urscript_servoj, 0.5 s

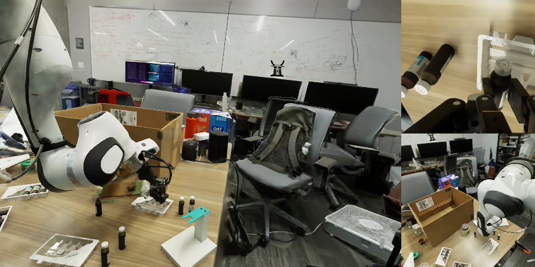R joints 34 49 -31 -133 18 199 -1, 578 -85 51, 42 -37 -83, 11 93 -36, 17. Camera 27 -302 449, 95 17 -27, 20 -97 9
servoj([0.5983, 0.8609, -0.5380, -2.3256, 0.3164, 3.4710, -0.0140])
rq_move(203)

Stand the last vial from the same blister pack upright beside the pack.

servoj([0.3474, 0.5737, -0.4261, -2.2489, 0.3483, 3.0092, 0.0144])
rq_move(254)
